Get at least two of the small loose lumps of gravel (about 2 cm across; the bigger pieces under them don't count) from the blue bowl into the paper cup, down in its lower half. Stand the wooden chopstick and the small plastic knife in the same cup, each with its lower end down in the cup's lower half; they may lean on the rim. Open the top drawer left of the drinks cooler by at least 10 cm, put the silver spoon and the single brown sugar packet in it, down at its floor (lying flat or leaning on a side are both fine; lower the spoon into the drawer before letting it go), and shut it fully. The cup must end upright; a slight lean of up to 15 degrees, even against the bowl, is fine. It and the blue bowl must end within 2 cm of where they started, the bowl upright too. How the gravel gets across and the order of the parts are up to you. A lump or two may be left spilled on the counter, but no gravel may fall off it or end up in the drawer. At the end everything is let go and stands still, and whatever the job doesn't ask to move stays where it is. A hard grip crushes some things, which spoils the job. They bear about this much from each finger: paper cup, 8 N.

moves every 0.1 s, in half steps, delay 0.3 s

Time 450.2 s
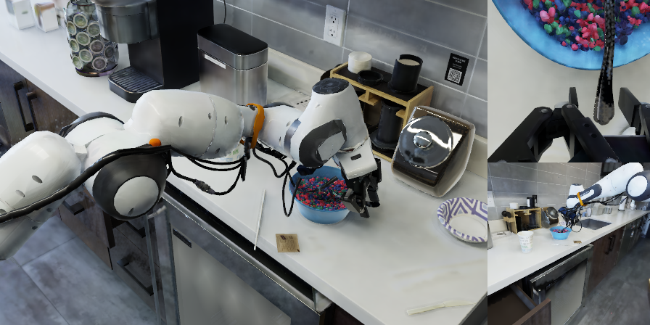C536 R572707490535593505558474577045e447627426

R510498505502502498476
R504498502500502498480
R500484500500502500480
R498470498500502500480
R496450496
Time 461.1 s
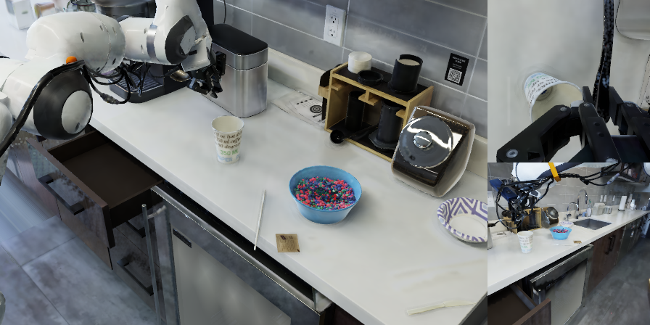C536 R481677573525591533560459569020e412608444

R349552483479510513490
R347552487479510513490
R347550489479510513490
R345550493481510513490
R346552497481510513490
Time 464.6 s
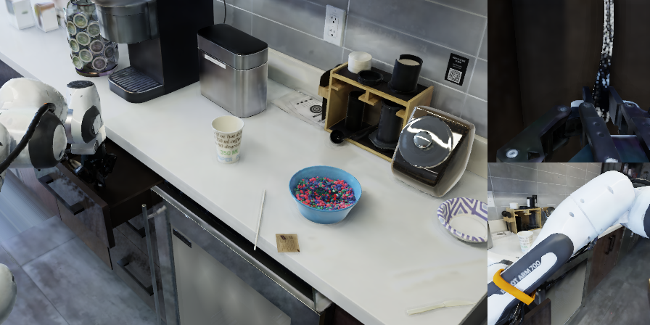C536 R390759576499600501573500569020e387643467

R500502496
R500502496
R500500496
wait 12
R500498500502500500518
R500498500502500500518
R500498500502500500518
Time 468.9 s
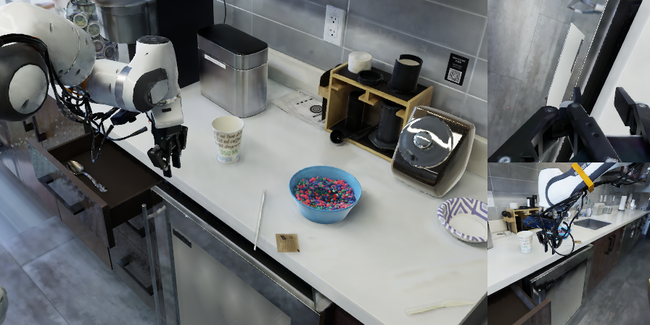C536 R457707524504600500546498589038e403590429

R641476411502472492500
R641478411502472494500
R643478411502472494500
R645478413502474494500
R647476415502474492500
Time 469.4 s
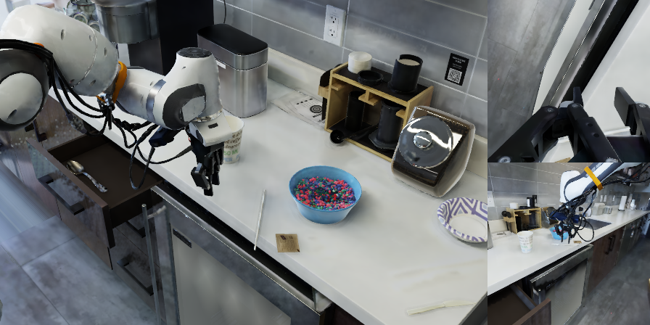C536 R483704503507600500532497595038e408587420

R651476417500472492500
R655474420500472492500
R660476422500472492500
R666482424498472494500
R668486424496472494500
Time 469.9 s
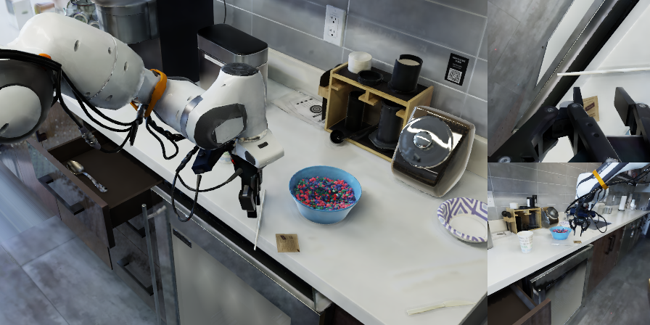C536 R507701481509600502519496598038e414587415

R670488422496472494500
R670490422494472496500
R669490420494472496500
R671490419494470496500
R671490419494470496500
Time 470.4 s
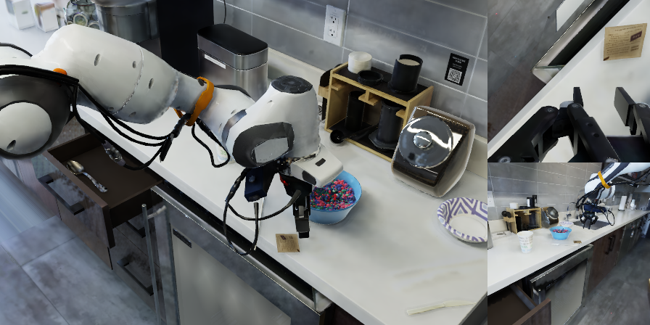C536 R533697461513599504505495600038e422590412

R671492419494470496500
R670506424494472496500
R668520428494472496500
R649560447496476496500
R632596464496478498500
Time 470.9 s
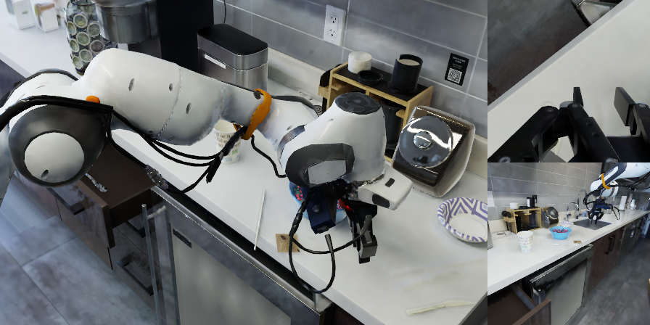C536 R559694440515599504490497599038e436600409

R598610490496484500500
R571608510496488500500
R547572521498490500500
R536536524498492498500
R529508520500492496500
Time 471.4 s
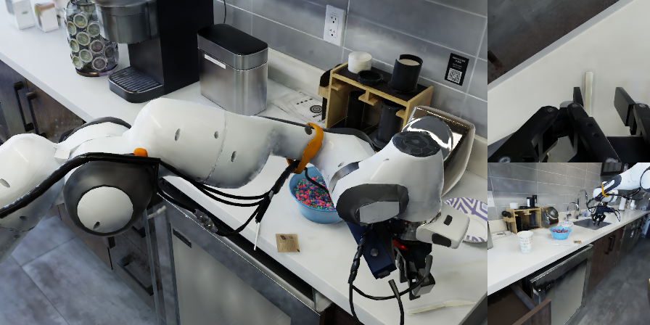C536 R578703427516599504481499598038e450616406

R525498515500492496500
R521498513500494498500
R519502511498494498500
R517502511
R517496511
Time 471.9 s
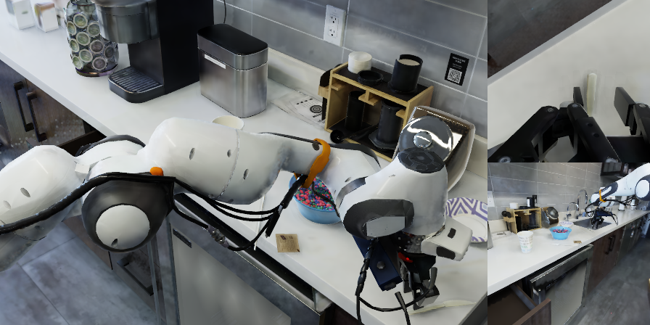C536 R582712429516599504480499598038e455625407

R517486509
R512480505
R508482502
R504488498
R500496496
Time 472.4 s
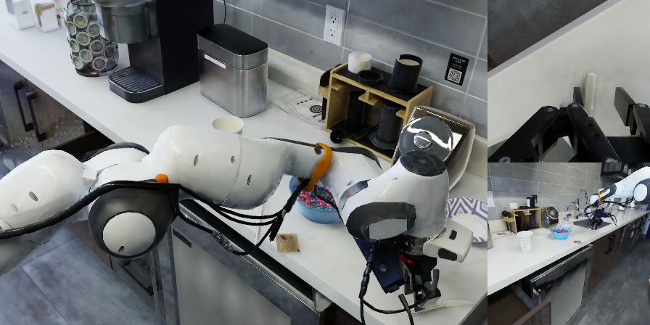C536 R583715430516599504478500597038e456628407

R498502496
R496504498
R496504498
R496502498
hold
hold
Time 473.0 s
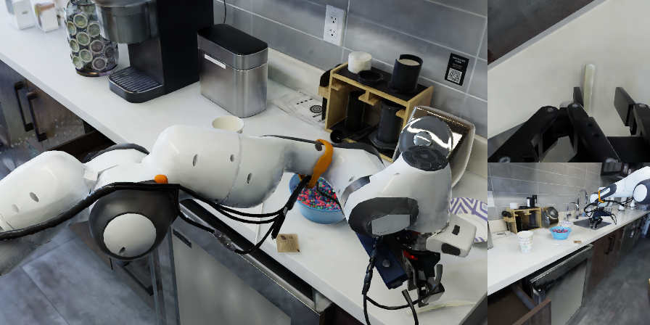C536 R584712430517598504477500597038e456629407

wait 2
R500514498
R502528496
R504536496
R508542496500502498500
R512538497
R514534499
R516526499
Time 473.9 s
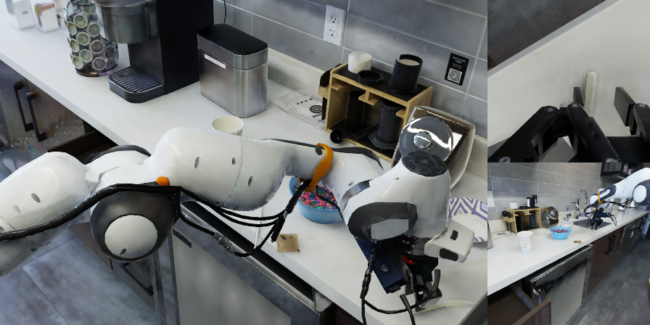C536 R583716430515599504477500597038e456630407

R516520501
R516514501
R516510503
R518508503
R518508503
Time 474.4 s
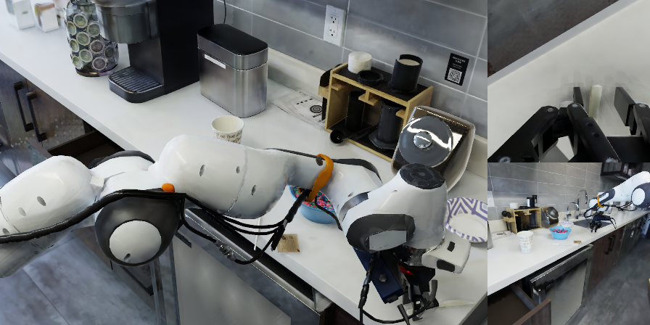C536 R583722429515599503477501597038e457632407

R518508503
R518508503
R518508503
R518508503
R514508503
R512508503
R510508503
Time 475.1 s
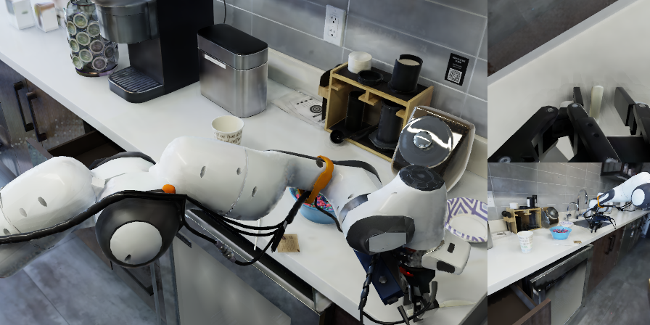C536 R583722429515599503477501597038e457633407

R508508502
R506508502
R506508502
R504508502
R504508504
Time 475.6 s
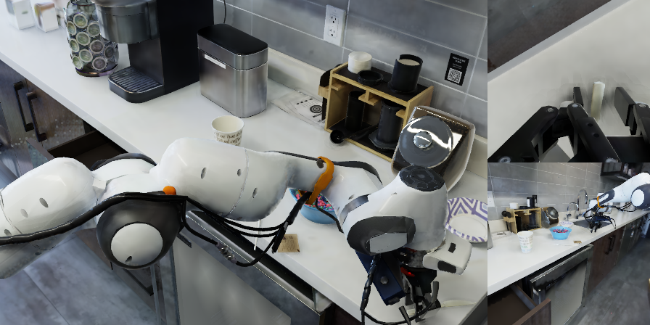C536 R584722429516599503477501597038e458633407

R504508502
R502508502
R500508502
R498508502
R498508502
R498504502
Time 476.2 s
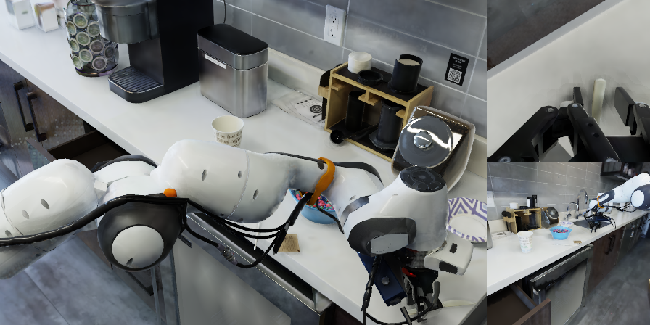C536 R585722429517598503478500597038e458634407

R498500502
R498500502500500502462
R498500502500500502462
R498500500500500502465
R496502496500500502474
R496502494500500502484
R494502492500500502490
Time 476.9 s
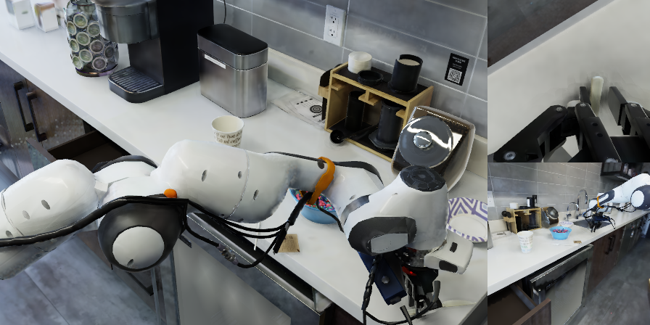C536 R586722430518598504478500598021e458634407

R494502492500500502490
R494502492498500502490
R494502492
R494502492
R494502492
R494502492
R494502492
R494502492
R494502492
R494502492
R494502492
R494502492
R494502492
R494502492
R494474492
R493444490
R485394487500502504490
R477344483
R445322515507512516490
R417320549514520527490
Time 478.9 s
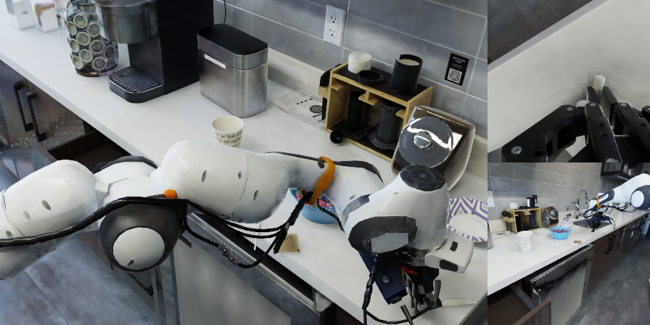C536 R586722430518598504478500598011e458635407

R393354591520530539490
R383388621525536545490
R382414637527540548490
R384428641529540548490
R388430641529542548490
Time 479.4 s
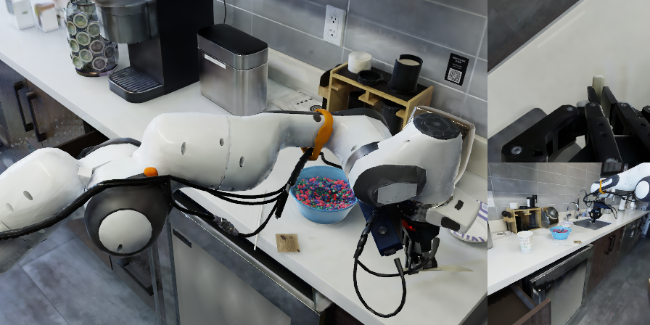C536 R578696438507599511490490599011e455626406

R392430637527542548490
R390428637525540549490e489486515
R390426637525538549490
R386424637523534549490
R380420636521532549490
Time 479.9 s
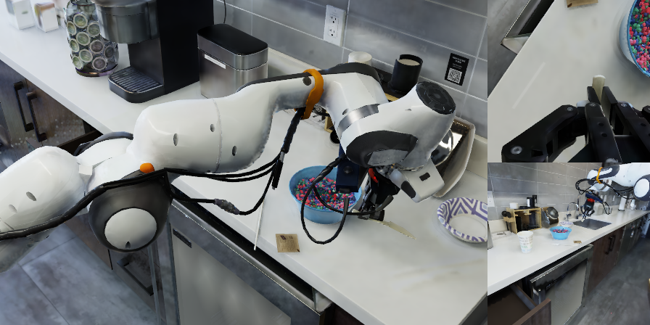C536 R558686465484593532523472593011e454626410

R374420632517530547490
R368418630515528547490
R368418628513526545490
R370420628513524543490
R371422626511522541490
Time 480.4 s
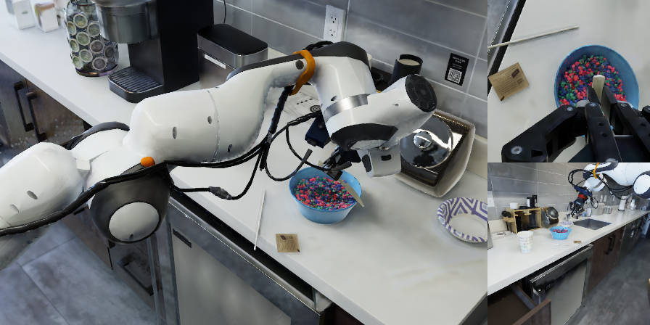C536 R541677494468579552551468580011e452624414

R371424624508520540490
R371426624506518540490
R373426624504516538490
R375426624504516538490
R377428624504514536490
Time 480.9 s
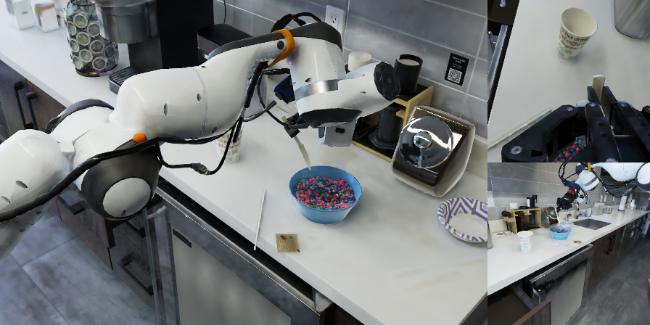C536 R522666521458564564569477568011e446618419

R379430622504514536490
R381430619504514534490
R390444609502512528490
R400456596501508522490
R413480579499504514490
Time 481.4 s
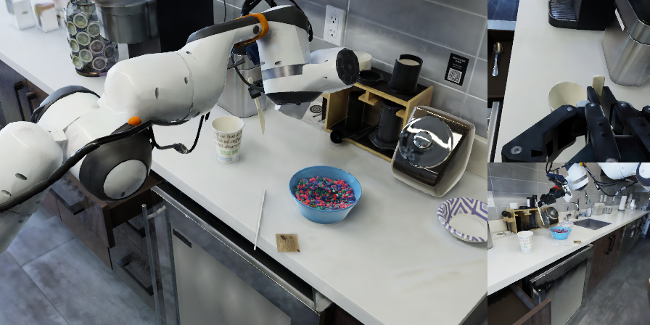C536 R503657549451549572579491560011e441616426

R424500567498502508490
R446534541
R463562520
R478580501
R483586491
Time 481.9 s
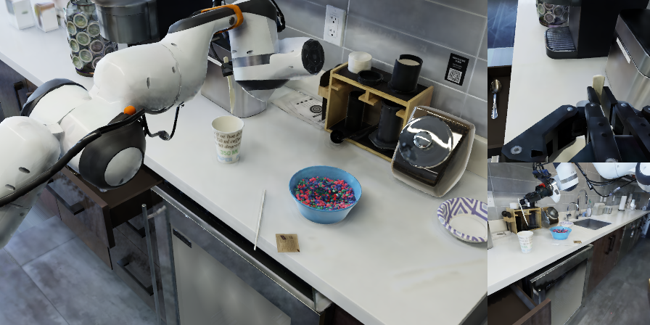C536 R488655567449543575583499556011e437617432

R485582489
R483574489
R481560491
R480548495
R480520495
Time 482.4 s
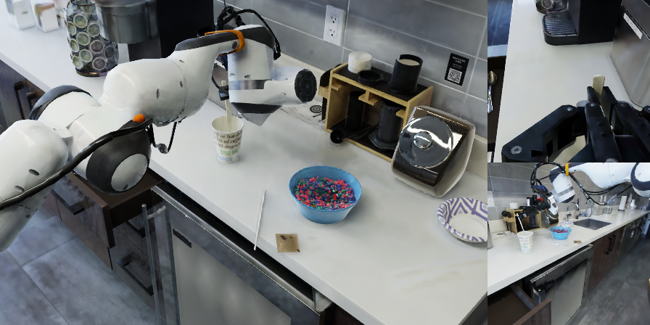C536 R487672569450543575583501555011e438621435

R480498497
R482480497
R482474497
R482472497
R482472497
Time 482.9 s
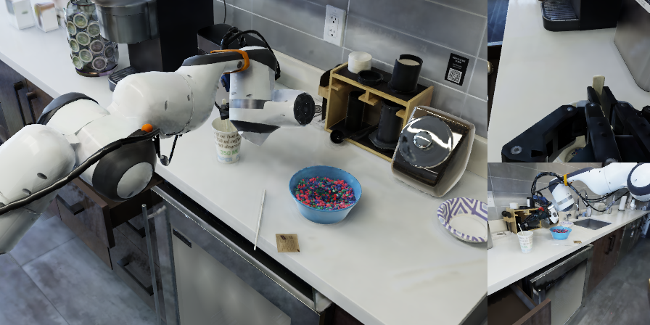C536 R487685568449543575583502555010e439625436

R484476495
R485482491
R487490491
R492498493
R496502494
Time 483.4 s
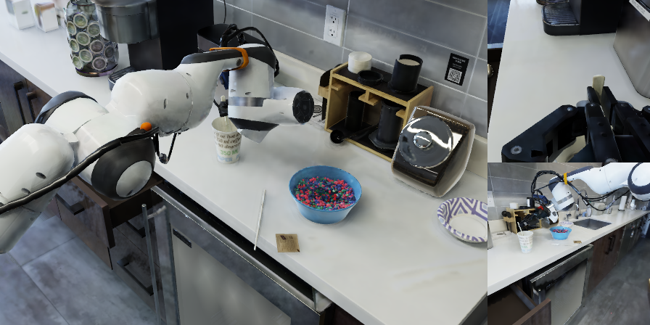C536 R486683569449542575583500556010e439624435

R500506496
R504504498
R504502500
hold
hold
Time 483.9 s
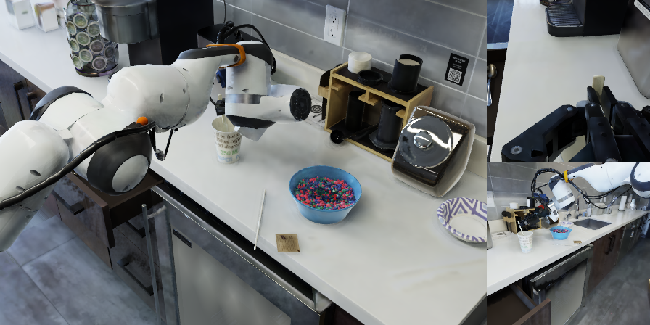C536 R484682568449542575583500556010e438621435

hold
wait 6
R500498502500500500516
R500500502500500500516
R500500502500500500516
R500502502500500500507
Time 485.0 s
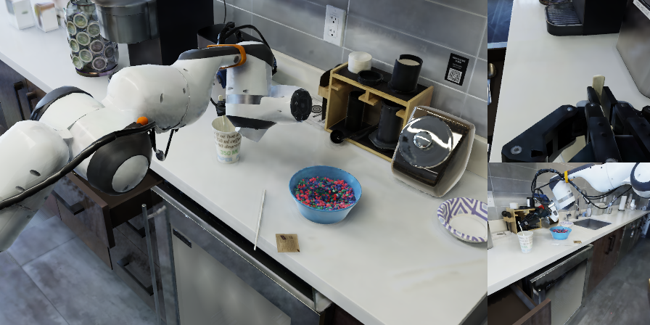C536 R484682568449543575583500556010e438621435

hold
hold
R513484483
R524464466
R540442431501490490500
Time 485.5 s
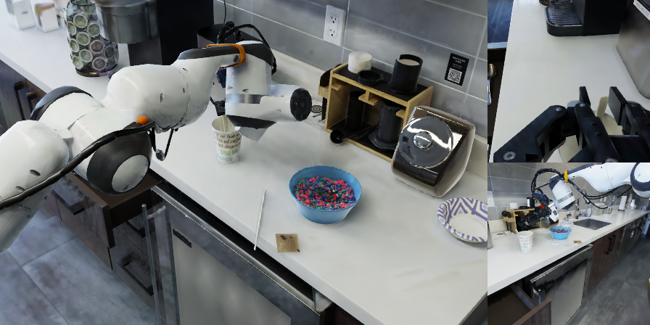C536 R484682568449542575583500556026e438621434

R552426401503482478500
R545450389503466458500
R533484390502456442500
R520516401502450434500
R511534411502446430500
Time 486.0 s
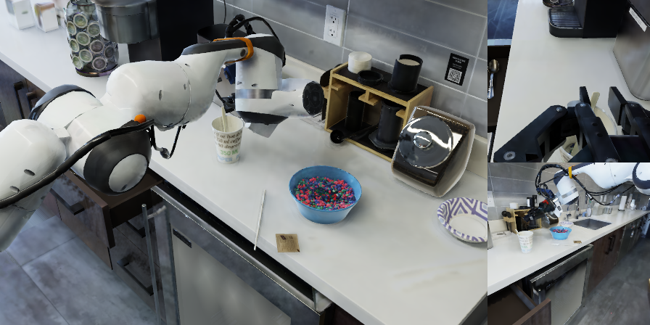C536 R490674560448544573579493560026e439619431

R509540415502444428500
R509540411502442428500
R508538407502440428500
R506536403500436430500
R506536399500434432508
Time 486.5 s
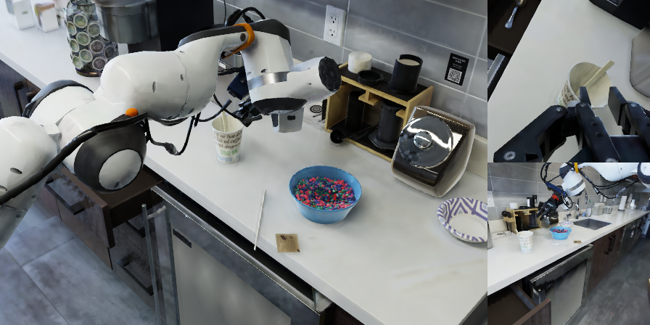C536 R496675543450562560548463579026e438614427

R506536399498432434508
R508536401496430438506
R508536401496428438500
R510536405494426442500
R510536405493422444500
